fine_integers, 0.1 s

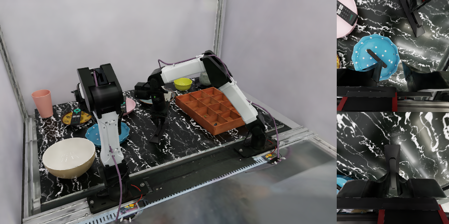R 300 13 39, 27 -24 -93, -66 -75 1, 16. L 298 226 83, 25 -66 -70, -93 -37 1, 61. Camera -633 421 705, 78 -37 -51, -44 -90 0
29983,1313,3901,27745,-10361,5146,1641,29768,22557,8254,21127,-14318,8695,6145

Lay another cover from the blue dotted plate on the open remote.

29988,1363,3353,27739,-10368,5147,171,29772,22557,8255,21127,-14319,8697,6174
